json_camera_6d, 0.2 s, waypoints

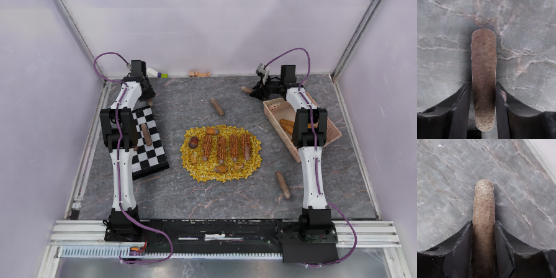R 206 -225 1198, -82 -16 55, 43 -81 40, 25. L -287 -200 1206, -11 -9 99, 93 -35 7, 25. Camera 959, -4 -49 -87
{"right": {"position": [0.206, -0.225, 1.198], "rotation": [-0.378, -0.568, -0.731, 0.430, -0.807, 0.405], "gripper": 0.025}, "left": {"position": [-0.287, -0.200, 1.206], "rotation": [-0.343, -0.931, -0.123, 0.933, -0.353, 0.071], "gripper": 0.025}}

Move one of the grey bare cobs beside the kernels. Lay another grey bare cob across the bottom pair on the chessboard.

{"right": {"position": [0.209, -0.238, 1.165], "rotation": [-0.382, -0.587, -0.714, 0.470, -0.789, 0.397], "gripper": 0.009}, "left": {"position": [-0.287, -0.212, 1.167], "rotation": [-0.338, -0.920, -0.199, 0.935, -0.352, 0.038], "gripper": 0.008}}
